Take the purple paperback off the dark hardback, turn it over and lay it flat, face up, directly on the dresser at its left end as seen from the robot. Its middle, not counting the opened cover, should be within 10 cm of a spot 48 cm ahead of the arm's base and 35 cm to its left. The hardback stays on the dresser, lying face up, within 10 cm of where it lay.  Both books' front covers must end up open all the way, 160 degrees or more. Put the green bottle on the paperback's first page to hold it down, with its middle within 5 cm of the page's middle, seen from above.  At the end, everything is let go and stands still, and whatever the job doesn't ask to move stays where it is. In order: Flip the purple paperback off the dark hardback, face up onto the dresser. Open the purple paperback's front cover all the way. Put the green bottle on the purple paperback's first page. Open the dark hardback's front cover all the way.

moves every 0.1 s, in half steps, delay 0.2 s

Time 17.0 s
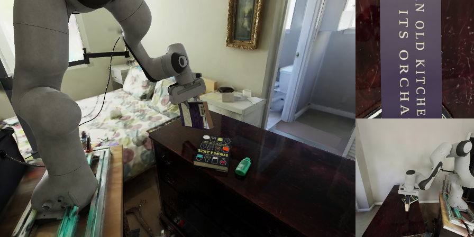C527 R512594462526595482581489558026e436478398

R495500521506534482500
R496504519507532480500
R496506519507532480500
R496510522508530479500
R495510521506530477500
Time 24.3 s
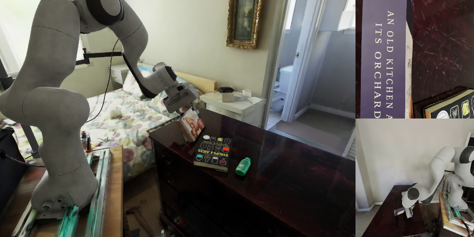C527 R508610477551582475574443465067e432490418

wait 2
R492508504498500496500
R484516508497500493500
R473528513497500490500
R471534516495500489500
R474538516493500485500
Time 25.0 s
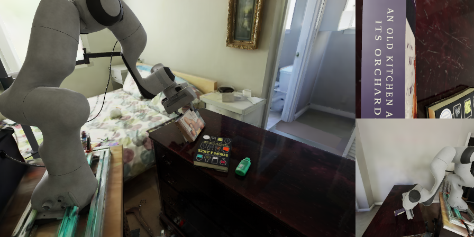C527 R505612478553581474573441465067e431491420

R474544518493500485500
R478552516497500490500
R483552513
R497530508
R498526506
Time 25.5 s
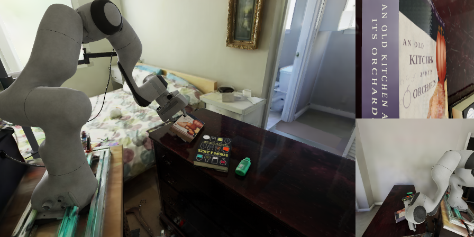C527 R497624481559575470567433468067e427498428

R497528508
R495534506
R490518510
R483500513
R483498510
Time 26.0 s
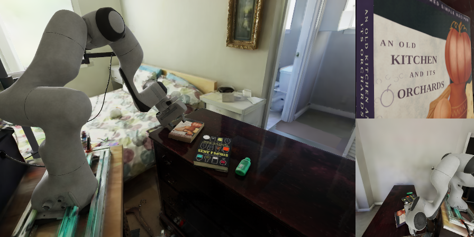C527 R496631482559575470567433468067e427503431

R486502505
R489504505
R488504506
R488504506
R491506506
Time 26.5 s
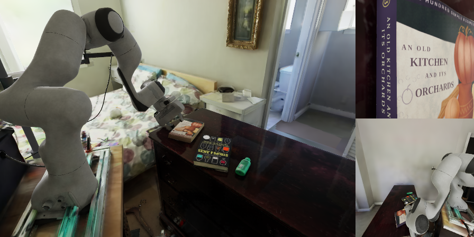C527 R492631484560575471567433468067e426503432

R494508505
R496506505
R498504503
hold
hold
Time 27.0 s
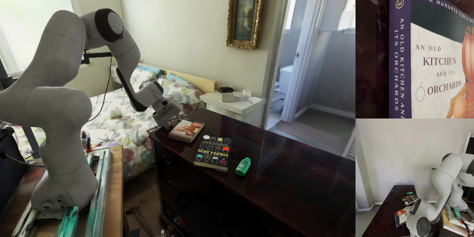C527 R491632485560575470567433468067e425504432

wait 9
R502496501
R502488501
R502458501
R500428497
R507422490503500510511
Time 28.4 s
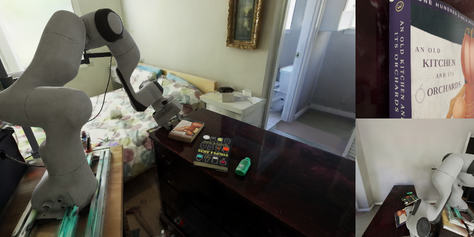C527 R491631486560574471567433468067e425503431

R512440487507500517511
R528476481513500527506
R534494480514500532500
R532504479516500536500
R531502481517500535500
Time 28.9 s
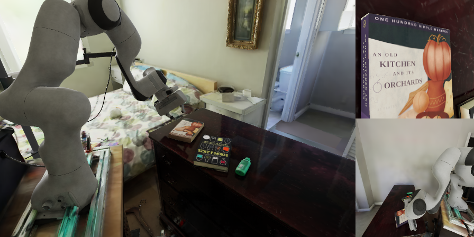C527 R494617484552582475573442464078e428493423

R528500481517498535500
R530500479516498536500
R532500483517498537500
R533498485519498536500
R531500485519500536500
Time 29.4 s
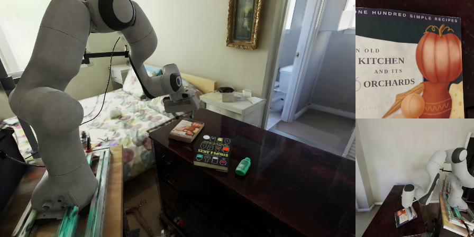C527 R502619479523596488587474458078e442492414

R531502485517500535500
R517498493509498521500
R516498495507498517500
R510498497509498519500
R521498491512498521500
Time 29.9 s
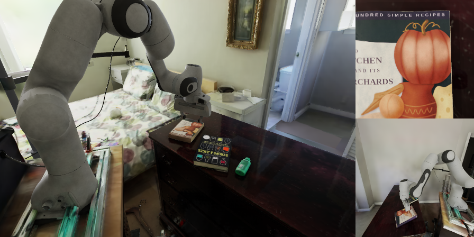C527 R511620475494600502589506456078e457494403

R521496488508500513500
R507496497505498511500
R503496502505498511500
R513496492506500512500
R518498488508500513500
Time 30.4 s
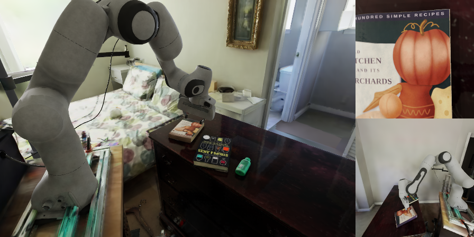C527 R514620474480598508588521457078e463497399

R510498493506498512500
R506496499504498508500
R503496500
R500494500
R500494500
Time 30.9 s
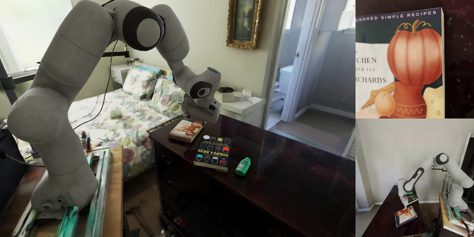C527 R517621472472595513585531458078e467500396

R501494498
R501496498
R500496497
hold
hold
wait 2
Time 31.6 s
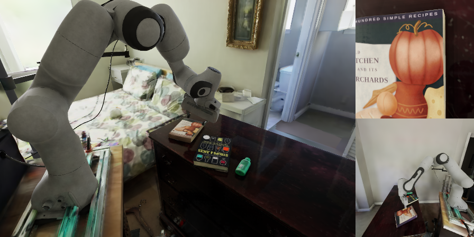C527 R517620472471595513585531458078e467500396

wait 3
R495520504
R489542509
R489552512501498498500
R492546511
R498530506
R499528504
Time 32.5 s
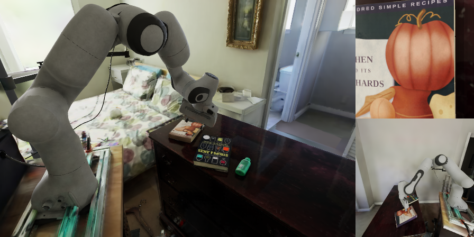C527 R514627473471595513586531459078e468503398

R494520505
R489510509
R486500509
R487500508
R489496505
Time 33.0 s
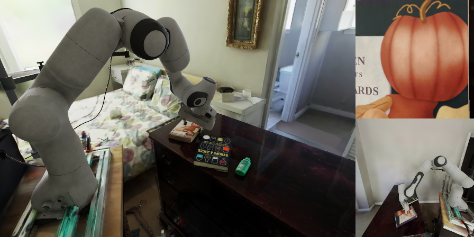C527 R512632475472595513586531459078e469506399

R489494505
R488490506
R490490507
R491490506
R489490505
